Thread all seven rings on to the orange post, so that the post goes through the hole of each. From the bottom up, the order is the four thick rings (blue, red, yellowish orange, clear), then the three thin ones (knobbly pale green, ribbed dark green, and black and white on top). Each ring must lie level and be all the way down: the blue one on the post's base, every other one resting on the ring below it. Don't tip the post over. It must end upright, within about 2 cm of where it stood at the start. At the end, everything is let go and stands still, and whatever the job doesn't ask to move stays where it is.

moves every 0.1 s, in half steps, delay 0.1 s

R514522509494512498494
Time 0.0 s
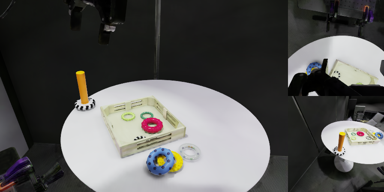C527 R470517346475597496425483564088e380451297

R527544515487526494494
R541568524482538492488
R548582528476544490492
R538562519480534491494
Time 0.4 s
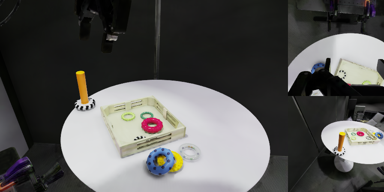C527 R473523349476597495433487573077e382450299

R541560515480534491492
R548560515478540489491
R539544508482532490492
R541554511480534489492
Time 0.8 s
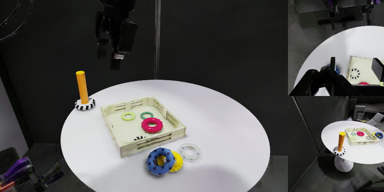C527 R478533352477597491446495584065e387450305

R546560515478538489492
R539546510482530490494
R542554514480534489491
R549558518478538489491
